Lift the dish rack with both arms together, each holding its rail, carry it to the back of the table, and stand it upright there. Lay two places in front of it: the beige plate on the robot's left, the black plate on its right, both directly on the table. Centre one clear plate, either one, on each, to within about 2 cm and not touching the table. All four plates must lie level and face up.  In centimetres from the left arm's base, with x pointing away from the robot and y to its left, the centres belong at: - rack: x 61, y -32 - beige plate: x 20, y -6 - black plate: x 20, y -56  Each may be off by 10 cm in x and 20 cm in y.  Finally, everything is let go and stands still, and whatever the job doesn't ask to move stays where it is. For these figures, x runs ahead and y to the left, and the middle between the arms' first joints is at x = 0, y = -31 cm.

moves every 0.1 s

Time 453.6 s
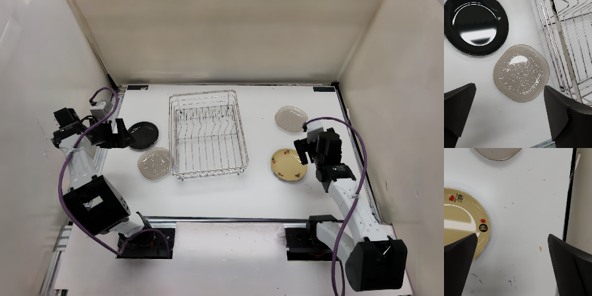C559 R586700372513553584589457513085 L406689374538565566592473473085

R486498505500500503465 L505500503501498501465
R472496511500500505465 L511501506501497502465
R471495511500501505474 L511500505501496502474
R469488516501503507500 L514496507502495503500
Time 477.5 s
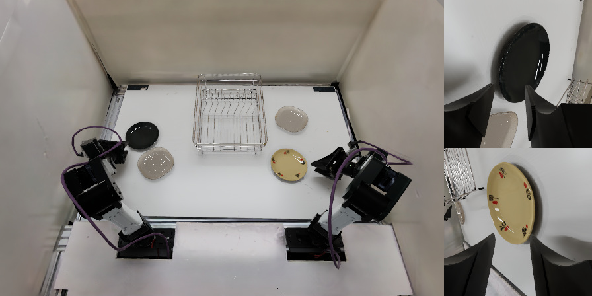C559 R590720363446554564556580479041 L394723387488558580523423559039

R499501499
hold
hold
R493510502 L509513499498500499500
R488519505 L518524499497500499500
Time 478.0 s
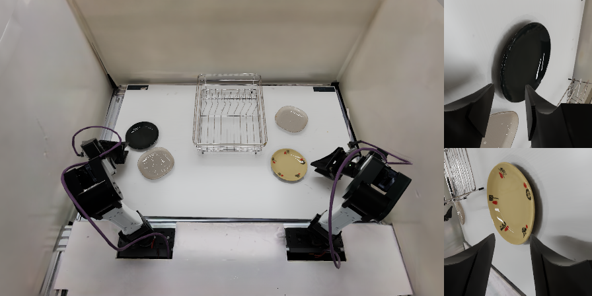C559 R590720363446554564556580479041 L395724387489559580524424560039

R488519504 L517524499497500499500
R486521503 L512517505500498500500
R490519504 L500503513503496501500
R489519505 L496501516505495502500
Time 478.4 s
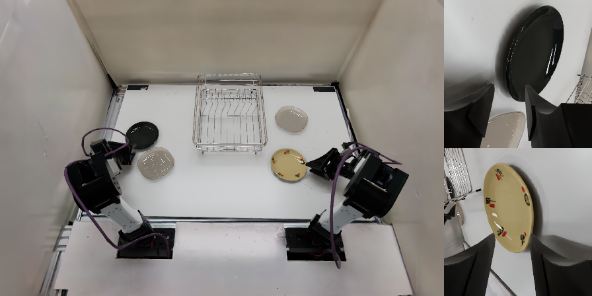C559 R586725365445553564555581480041 L400730388492562578524425562039

R488520503 L497503516504496502500
R489519503 L498504516504497502500
R491518503 L497504515504497502500
R496518501499501497484 L496507508502496501485
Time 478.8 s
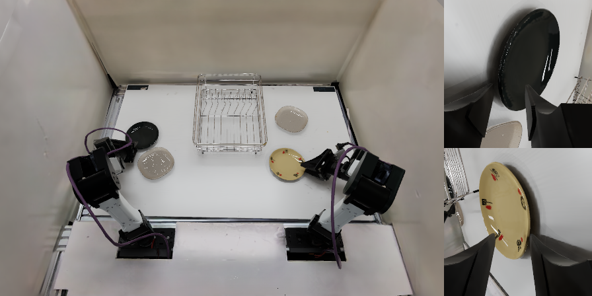C559 R582728366443552564554582481039 L400731392491559581525423559037

R502518499499502497484 L495510501501496500485
R505515498499502497464 L495509497499496500464
R504512497499502497475 L496505498500497500474
R502509496499501497485 L498504497500497500485
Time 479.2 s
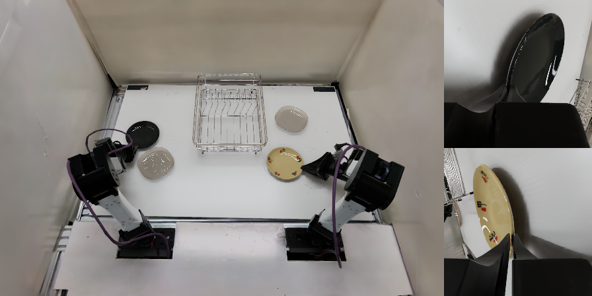C559 R582730367443552564553582480003 L400733393491559580524423559004

R501508496499501497500 L498502498
R501508496499501497500 L498502498
R501508495499501497500 L498502498
R501497496499501497498 L499490499
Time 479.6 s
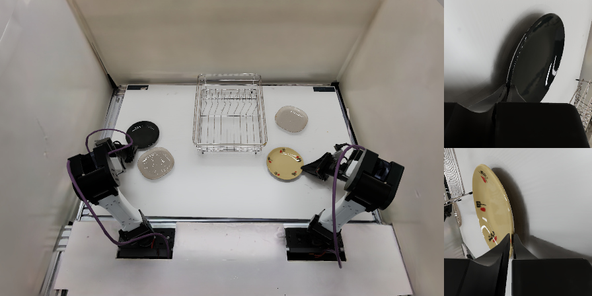C559 R582731367443552564554582481003 L400733393490559580524423559004

R500485497498501497498 L499478499
R500467498498501497498 L500460501
R498451499 L500443503
R498457501 L499448507
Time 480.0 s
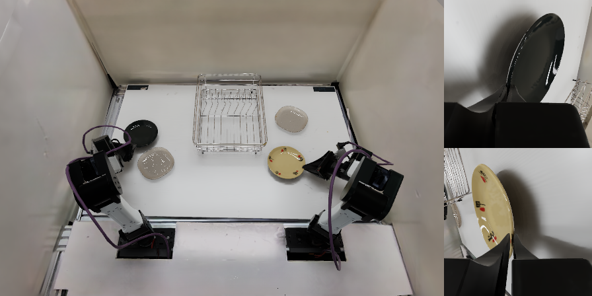C559 R583724366447555565557580480003 L399725392488560579523424561004

R498470503 L499462508
R497486500498500503498 L501484502
R496493498497500504498 L503497499
R497493500498500503498 L502494501
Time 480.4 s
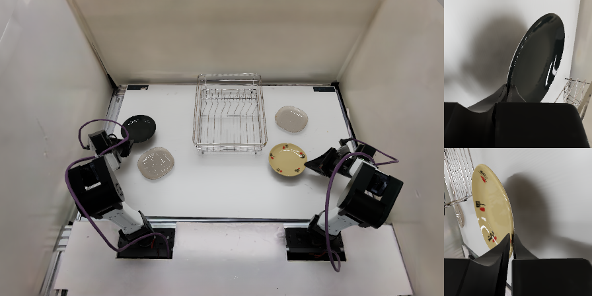C559 R583720366447555565557579479003 L399721392488560579523424561004

R498492501 L501491503
R499492503 L500490504
R499492504 L499489505
R500494503 L499489505503501501496
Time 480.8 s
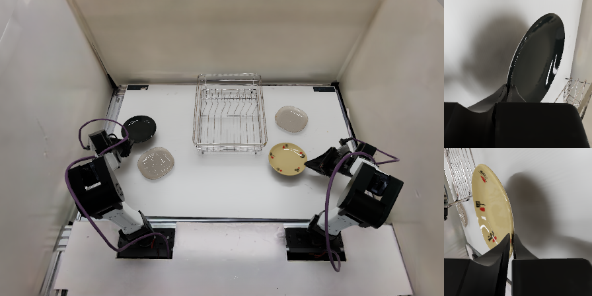C559 R582719366446555564555580477003 L400721392488561579522424561004

R499496502 L499491504503501501496
R499498501 L500494502
R500497501 L500497501
R500498501
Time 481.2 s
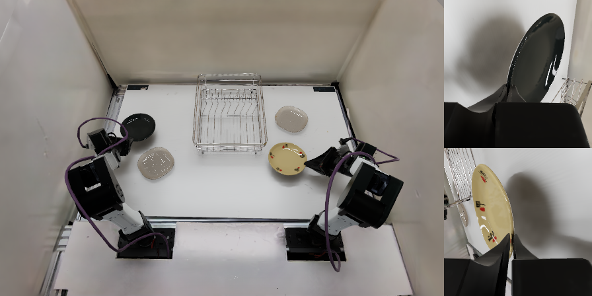C559 R582719366446555563555580477003 L399719393488559580523424560004

R500498501
R500498501
hold
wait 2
R492492492501498500498
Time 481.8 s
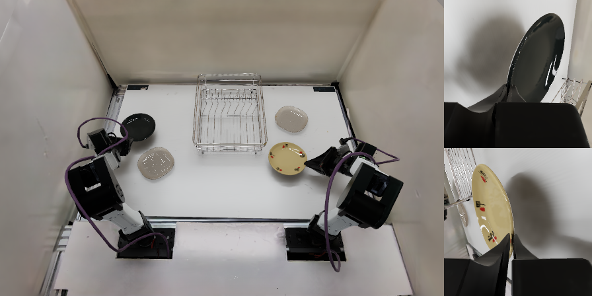C559 R582718366446555564555580477003 L399719393488559580523424560004

R484485482
R475479473500497501498
R467480465498496502499
R461488459494496505498
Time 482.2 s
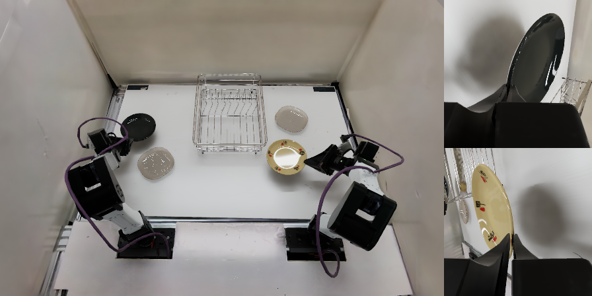C559 R577708362447552567560579486003 L400719393489559580523423560004

R457495458491497506499
R456498459490498507498
R457499462490498507499
R468505470489500506498
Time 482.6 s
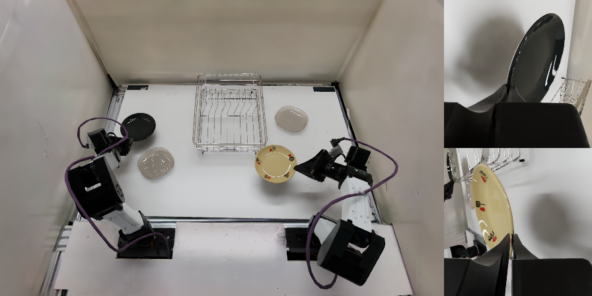C559 R566702353442550564560580491003 L400719393488559580523423560004

R469509475488502505498
R467513478487503503499
R462514477488503502498
R473514485490505501498
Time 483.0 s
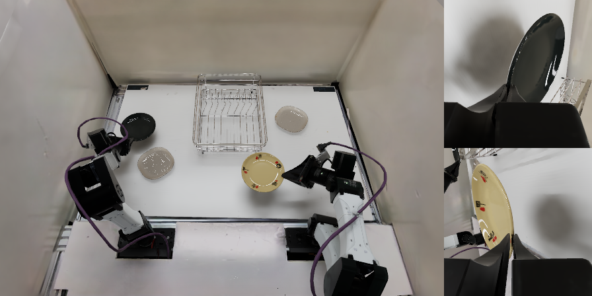C559 R550699344435549557557582494003 L399719393488559580523423560004

R476517494491508500499
R475519502492509499498
R468522504493509498499
R476517508495509498499
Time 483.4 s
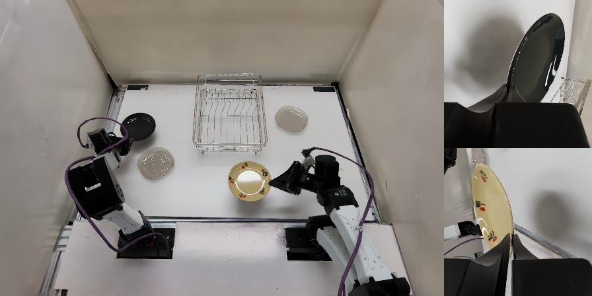C559 R538701337430552550556582493003 L399719393488559580523423560004

R478517517498513498498
R477518523500514498499
R469522523500513497499
R474519521501511498498
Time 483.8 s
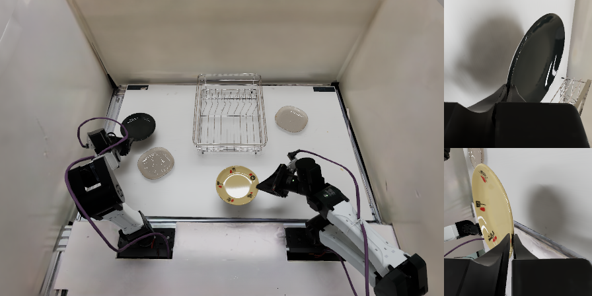C559 R527705336430555546557581490003 L399719393488559580523423560004

R475517527503513499498
R473515529505513500499
R466516528506512500499
R471513524506510501498
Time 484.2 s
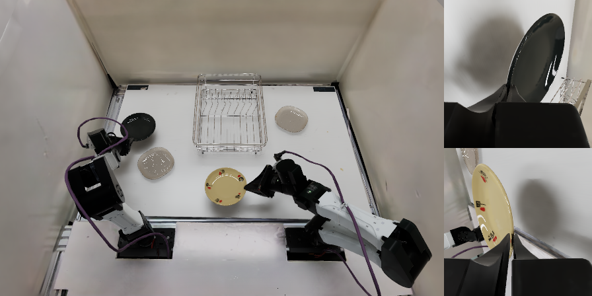C559 R517711337432559544560579486003 L399719393488559580523423560004

R471510526507511502499
R469504529509511504498
R461506528509510503498
R466502525508508503499
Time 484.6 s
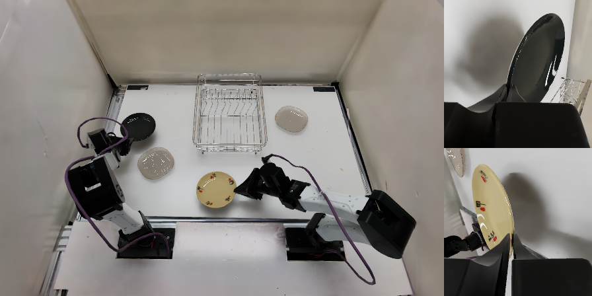C559 R509718338434562544562577484003 L399719393488559580523423560004

R463496529510509505498
R461493531511509507499
R456500529510508506499
R461513525508507506499
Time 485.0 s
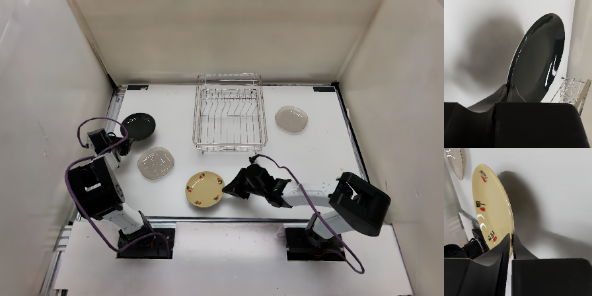C559 R498722340434561544562577486003 L399719393488559580523423560004

R469520525508508506498
R481513524508509506498
R493511520508509505499
R503512515507508502498
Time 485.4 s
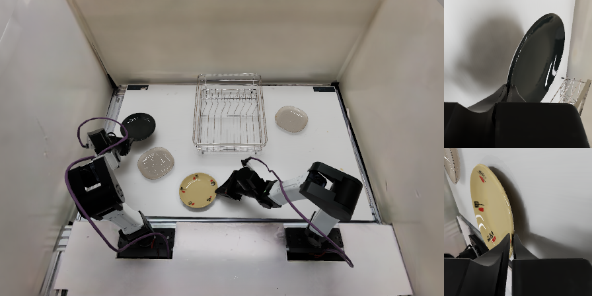C559 R491730342433559544560579486003 L399719393488559580523423560004

R502508516507508502498 L500487493
R501503516507508502498 L500474486
R502500515507508502498 L501472485
R503500514506508501514 L504464481
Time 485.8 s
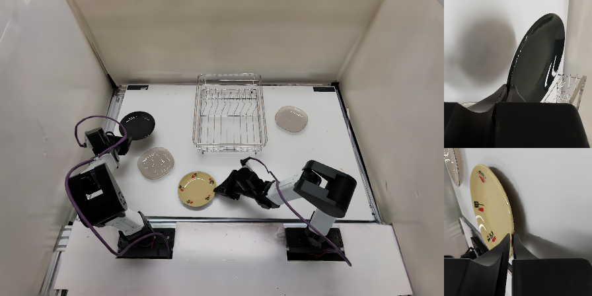C559 R489730343432557546558580487003 L400712391488557581524422558004

R504501514506507501513 L506465478498501500496
R505502513505507500512 L510467473496502499496
R506504512505507499500 L508475476496502498496
R511502511504507498517 L514477475496503498496
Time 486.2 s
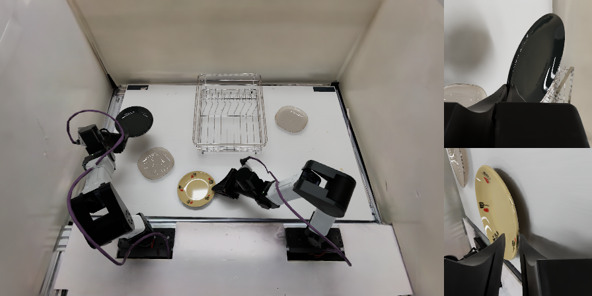C559 R489729344431555547557582488017 L402700386488554583526421555004

R516500509503507497517 L521482474494505497496
R520498505502506496512 L529481470494506497496
R519497503501505496500 L525482476495506498496
R520486503501504497508 L532486478496507498496
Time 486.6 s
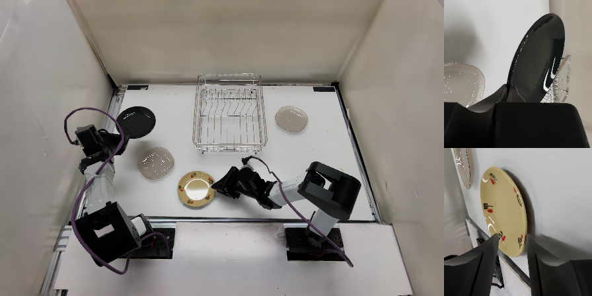C559 R490726344431553549555583489033 L408692380491555583528422555004

R522478503501505496508 L538493479495508497496
R524470503500505496507 L545496478494510497496
R522477502500504496500 L536498480495507497496
R532492508498506494500 L534502481495506498496
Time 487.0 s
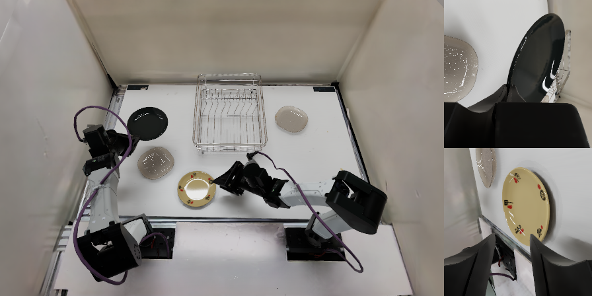C559 R493714344430549552552585490040 L420688375501555583535422551004

R541505515496508492500 L535506483494505498496
R550508518496510492500 L541509483494506498496
R543508512497508493500 L534511485493504497496
R544513508496506493500 L531514484493503498496
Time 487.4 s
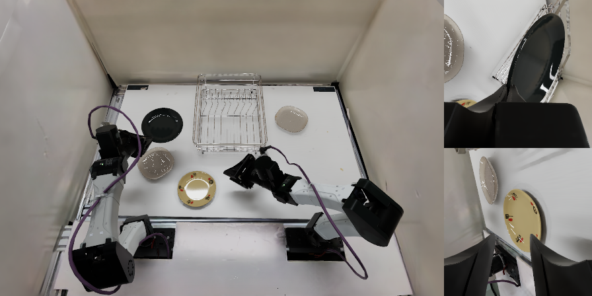C559 R503711351436550558551584484040 L433685372511554583540421546004

R545517507495506492500 L531519484492502498496
R552518511494507492500 L536520483492503499496
R544516507495506493500 L530520485492502499496
R542515505495505494500 L527520486492501499496
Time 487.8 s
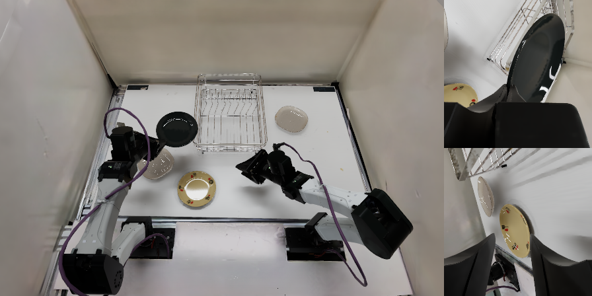C559 R515711357442552562551583478040 L445685368520555581544421542004

R542517504494505494500 L527520487492500500496
R549517507494506493500 L533521485493502500496
R541515505494505494500 L527519486493501500496
R539515503494504494500 L524519488494500501496
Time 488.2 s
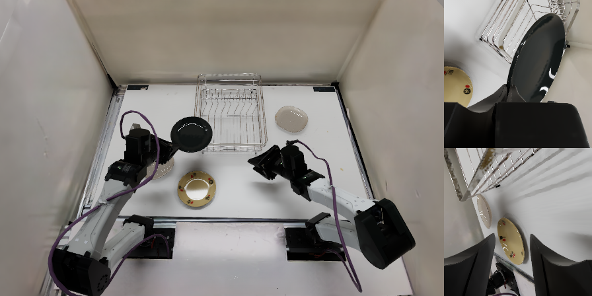C559 R528711362448554566550582472040 L458686364528556578547421540004

R539515502494503495500 L524518490494499501496
R545514506494505495500 L531518489495501502496
R538511505495504496500 L526518491495501502496
R535509504495504496500 L525516494496500502496
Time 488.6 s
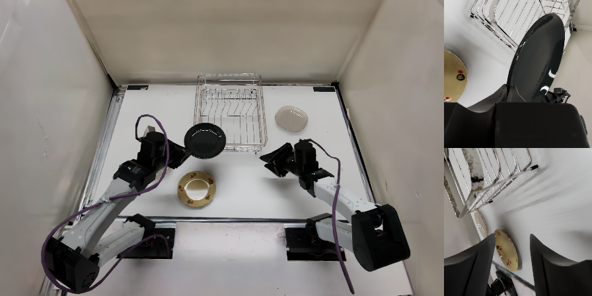C559 R540713366454558568549580465040 L470688359535558573551423538004

R534506507495504497500 L526512496497500501496
R541504513495506497500 L533510496498501501496
R534501512496505497500 L528507498
R531501514496505497500 L528502500500500500496
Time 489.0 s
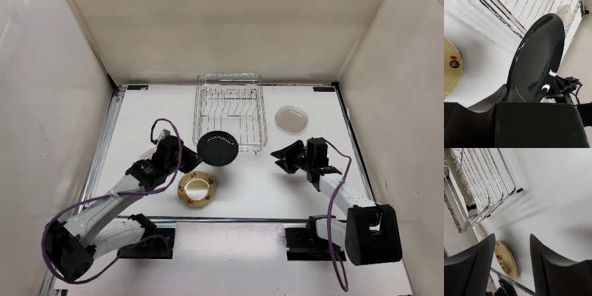C559 R551713370461560570546578458040 L480692355539562568555425537004

R530501515496505497500 L530497502502500500496
R537501520495508497500 L537494501502502499496
R533501517496507497500 L532495501
R531501517495508497500 L531496501502501499496
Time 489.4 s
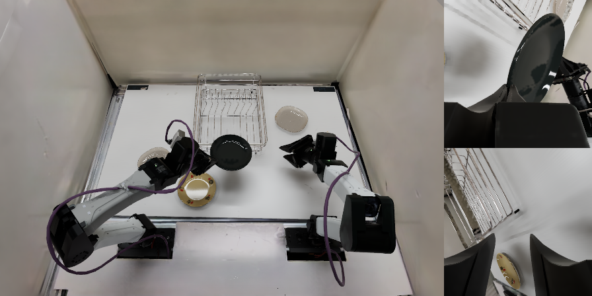C559 R561713377468563571543577452040 L492692352545563564558425532004

R531501519495509498500 L532496501502501499496
R536502524494511498500 L539496500502502499496
R532501520495510498500 L533496501502502499496
R532501521494511497500 L533497501502501499496
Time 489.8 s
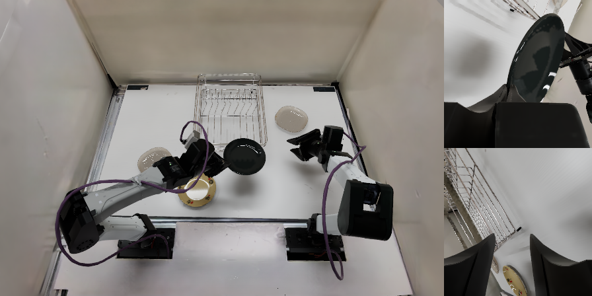C559 R569712384474564572539575447040 L503693349550563560561426528004

R533502522494513497500 L533497501502502499496
R539502528493516497500 L540496500502503499496
R534504522493515497500 L534497499502502499496
R533509519493515497500 L534497499502502499496
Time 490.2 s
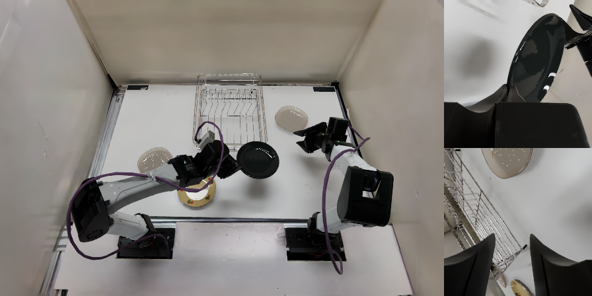C559 R577711393482567572534573441040 L514693347554563556562425523004

R532513518493515497500 L535497499502502498496
R535518521492516498500 L542497498502504499496
R532515517493515498500 L535498500501503499496
R522515521496511498500 L534504499501503499496
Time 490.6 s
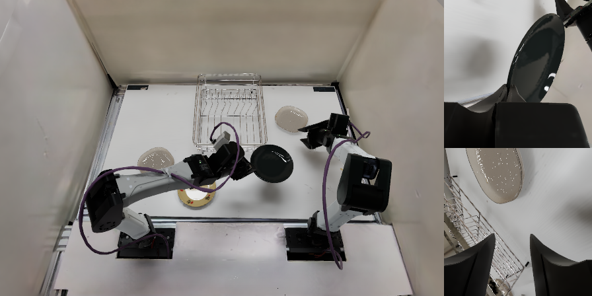C559 R584716398490571570528569434040 L526693344559562552564425518005

R513516524498509497500 L534509498501503499496
R508519530500507497500 L541514495501505499496
R507514526501506497500 L534512495500505499496
R505505518502504497500 L525519497501503499496
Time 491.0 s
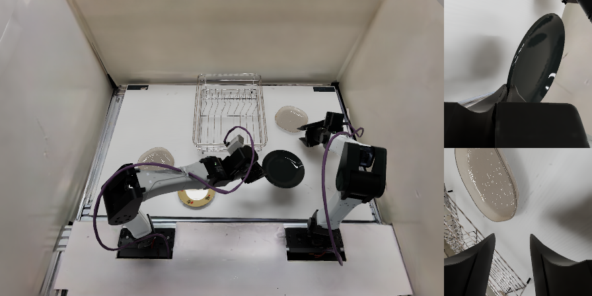C559 R585722404493573568525567430040 L535698342561563548565426515005

R507497512503504497500 L517526500501502498496
R508494509502503497500 L516535501502501498496
R507496506501503497500 L510537501
R507498505501503497500 L503547498
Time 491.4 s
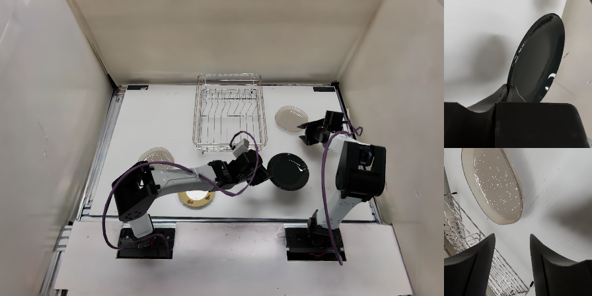C559 R585721406493571570525569432040 L541704343564561548563424514005

R507500503500503497500 L499547499
R506500503500502498500 L499549500
R504500502 L498544500
R502500502 L498540500
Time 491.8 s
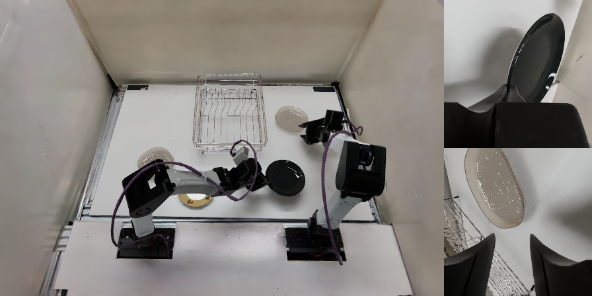C559 R587721407496571570525569432040 L541718342563562547564425514005

L498532500
R500502499 L499528500
L497528500
L495527499
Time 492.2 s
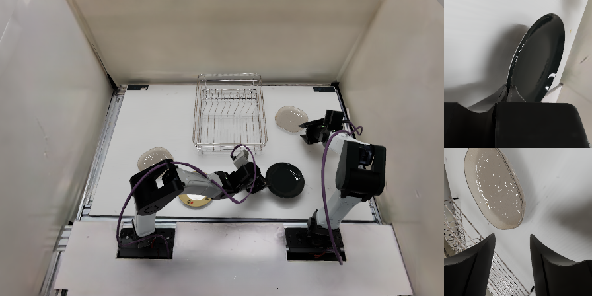C559 R587721407497571570525568431040 L542724343564561547563423513005

L494524499
L494522499
L494521498
L493522498
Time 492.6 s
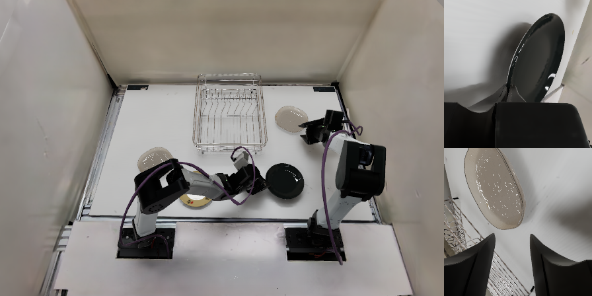C559 R587721407497571570525568431040 L543727343565559548562422513005

L492523498499500503496
L492522497499500503496
L492519498499500503496
L491516498500499503496
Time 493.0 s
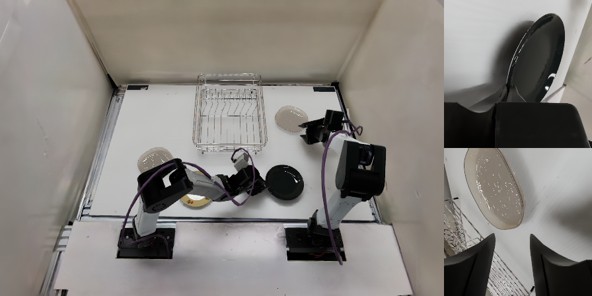C559 R587721407497571570525568431040 L543729342565559547562422513005

L491514498500499503496
L491514498500499504496
L490515499500499504496
L491513499500499504496
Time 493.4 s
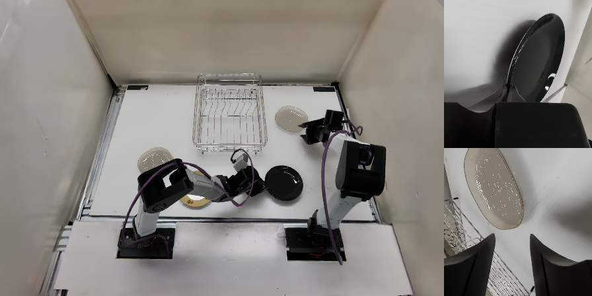C559 R587721407497571570525568431040 L542731342565560547562423513005

L493511500500499503496
L497505501
L499500502
L500498502
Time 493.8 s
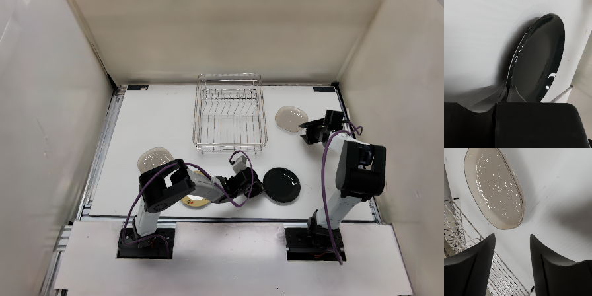C559 R587721407497571570525568431040 L540733342563562547564424513005

L500498502
L500498501
L501498501
hold
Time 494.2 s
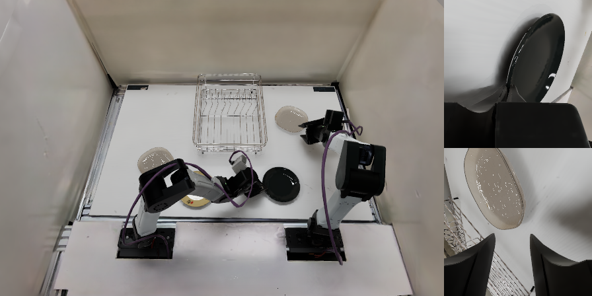C559 R587721407497571570525568431040 L540733342563562547564424513005

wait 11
R499508507 L501499500500500500514
R498516514 L501499500500500500511
R497520519 L498490499500500500526
R496517522 L494481499500500500517
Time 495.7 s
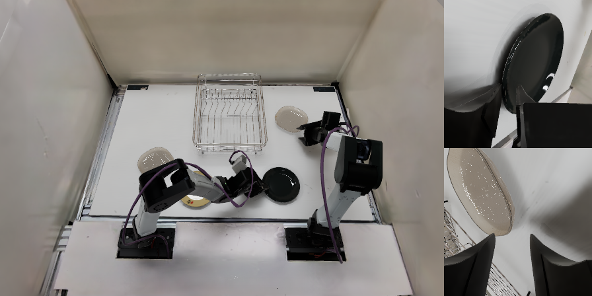C559 R586728408496575566524565428040 L540733342563561548564424513024

R497506523505501499500 L489468497500500500521
R499500523506501498500 L484457496500500501510
R500496521506501498500 L482462496499500502506
R501497518506501498500 L469477497498499504500
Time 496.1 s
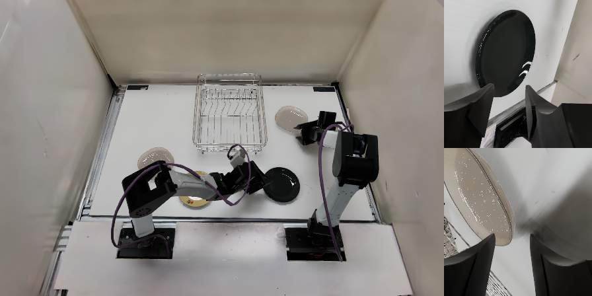C559 R585731411495574567524566429040 L539718342567556549559420511039

R500499516505501498500 L458493499497498506500
R500501515504501498500 L448504501496497508500
R500502511503501498484 L440510502495497508500
R501504506502501499484 L441511501495497507500
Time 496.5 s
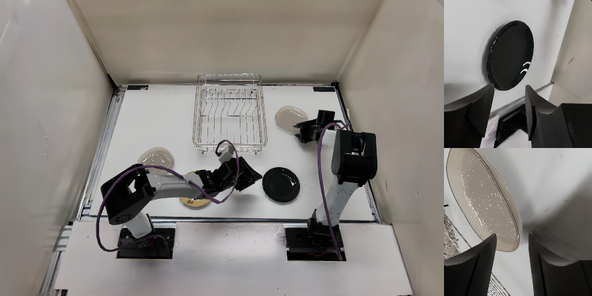C559 R585731414495573569525567430037 L529713343564557552559421513039

R503505502502502499488 L441513499495498507500
R503503502503501499500 L457514497495500506500
R503502502503501499476 L458515496495500506500
R502504500502501499476 L456515495495500506500
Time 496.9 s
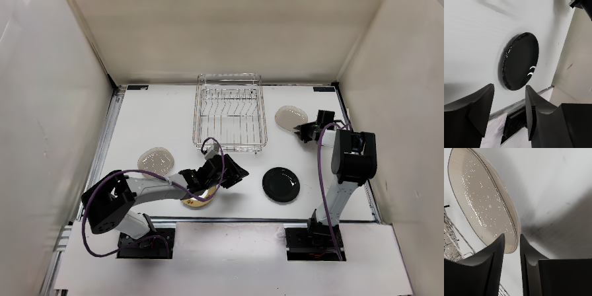C559 R585732415496572569525568431010 L516712346561557555559421516039

R501505499501501499485 L446517495494499506500
R500505499 L457515495495500506500
R501504499 L458513495495500505500
R501503499 L457517493494501506500
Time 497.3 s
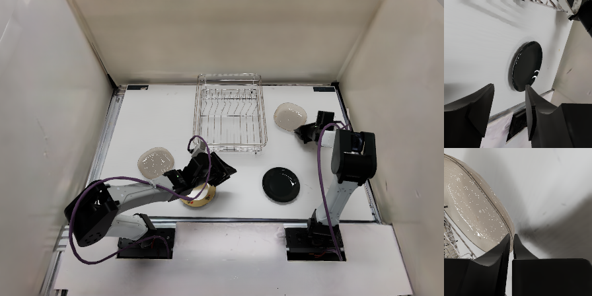C559 R585733414496572569525568431003 L504710348559557557559421518039

L447520493493500506500
R501499502 L458518492493500506500
R501498502 L460517491493501505500
R501498501 L460519489492502506500
